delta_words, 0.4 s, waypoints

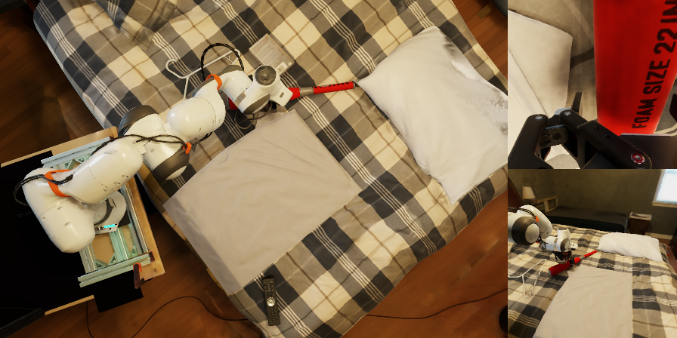R 78 1465 418, 11 99 7, -13 -6 99, 87. Camera 1475, 0 100 8, 100 0 0

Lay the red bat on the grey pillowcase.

R right 7 down 8 away 5 tipaway 1 tipright 1
